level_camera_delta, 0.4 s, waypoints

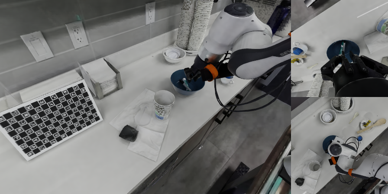R 227 459 533, -7 96 28, -96 0 -27, 27. Camera 567, 0 74 67, 100 0 0

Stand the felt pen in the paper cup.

R502564505493498498501
